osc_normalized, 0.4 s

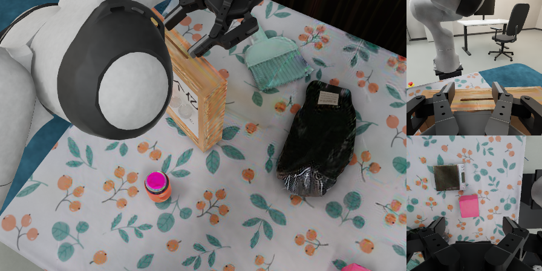R 321 -254 299, -2 3 -100, -100 3 3, 85. L 503 222 248, -88 38 -30, 39 92 0, 55. Camera 171 -4 779, 35 21 -91, 50 -87 -1

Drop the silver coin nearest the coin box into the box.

[0.000, 0.000, 0.000, 0.000, 0.000, 0.000, -1.00, -0.076, 0.029, 0.181, 0.001, -0.002, -0.003, -0.28]
